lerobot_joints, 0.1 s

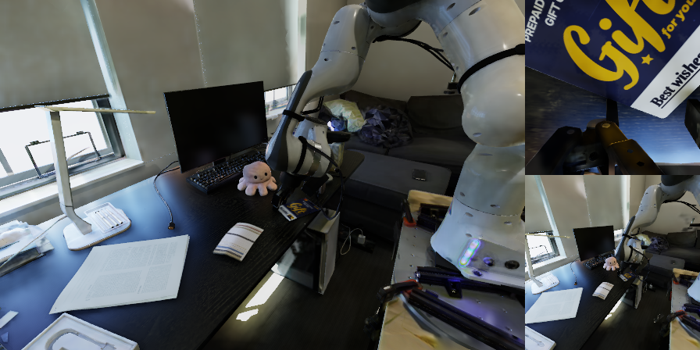R joints -28 39 30 -138 47 201 -51, 522 -40 12, 35 1 -94, 2 100 2, 54. Camera 152 619 502, 50 -75 -43, -84 -53 -5
{"j1.pos": -27.6, "j2.pos": 38.6, "j3.pos": 30.3, "j4.pos": -138.1, "j5.pos": 46.6, "j6.pos": 200.6, "j7.pos": -51.4, "grip.pos": 61}

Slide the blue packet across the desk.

{"j1.pos": -27.5, "j2.pos": 38.4, "j3.pos": 30.0, "j4.pos": -138.6, "j5.pos": 46.7, "j6.pos": 200.9, "j7.pos": -51.4, "grip.pos": 61}
